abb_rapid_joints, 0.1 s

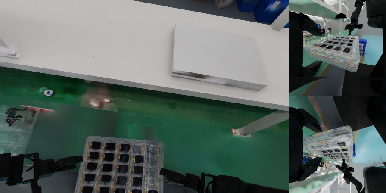R joints -4 -104 72 -133 57 -3 -25, 184 -184 68, 33 80 -49, 18 46 87, 107. L joints 126 87 91 -120 -48 -35 11, 256 175 71, 21 -85 -48, -11 47 -88, 107. Camera 149 -9 912, 46 -13 -88, -7 -99 11
T_ROB_R: MoveAbsJ [-4.4,-103.9,72.1,-133.1,57.2,-2.7,-24.7], vmax, fine, tool0;
T_ROB_R: g_MoveTo 107.3;
T_ROB_L: MoveAbsJ [125.9,87.2,90.8,-119.5,-47.9,-34.6,11.4], vmax, fine, tool0;
T_ROB_L: g_MoveTo 107.4;

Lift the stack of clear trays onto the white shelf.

T_ROB_R: MoveAbsJ [-3.3,-104.3,74.4,-134.6,59.3,0.0,-25.2], vmax, fine, tool0;
T_ROB_R: g_MoveTo 107.8;
T_ROB_L: MoveAbsJ [126.9,85.2,89.5,-121.3,-49.7,-33.2,12.8], vmax, fine, tool0;
T_ROB_L: g_MoveTo 107.8;
